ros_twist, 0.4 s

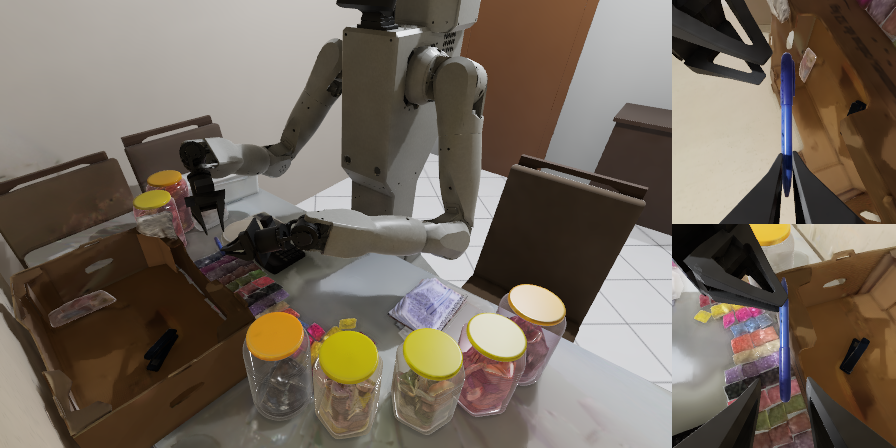R 624 -103 274, 28 69 -66, 93 -38 0, 39. L 651 -10 268, 59 -75 -31, -11 31 -94, 9. Camera 1000 658 828, -62 -55 -57, -67 75 0

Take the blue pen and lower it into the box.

right_twist: {linear: {x: 0.017, y: 0.040, z: -0.046}, angular: {x: 0.00, y: 0.00, z: 0.01}}
right_gripper: {position: 0.032}
left_twist: {linear: {x: 0.000, y: 0.000, z: 0.000}, angular: {x: 0.00, y: 0.00, z: 0.00}}
left_gripper: {position: 0.000}
